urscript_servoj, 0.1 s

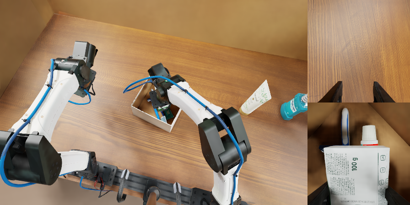R joints 43 118 87 -42 3 10, 342 48 58, 24 14 -96, 52 -85 0, 51. L joints 7 78 63 -57 -24 -73, 281 351 169, 23 43 -87, 97 -14 19, 34. Camera -19 -14 832, 40 11 -91, 25 -97 0
servoj([0.7520, 2.0576, 1.5124, -0.7386, 0.0598, 0.1799]) # right
rq_move(121) # right
servoj([0.1162, 1.3605, 1.1061, -0.9962, -0.4208, -1.2722]) # left
rq_move(165) # left

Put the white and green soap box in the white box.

servoj([0.7483, 2.0881, 1.5268, -0.7547, 0.0541, 0.1777]) # right
rq_move(134) # right
rq_move(163) # left
